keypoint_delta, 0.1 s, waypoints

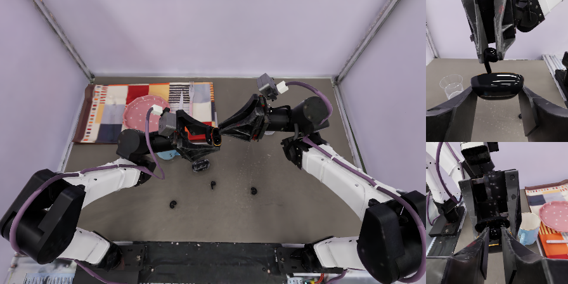R 26 482 283, -99 -11 -2, -4 17 98, 17. L 0 525 274, 97 -24 6, 6 0 -100, 54. Camera 801, 0 89 45, 100 0 0

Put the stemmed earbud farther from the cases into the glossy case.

R492487500499501523502494489 L500501500499500518502499480
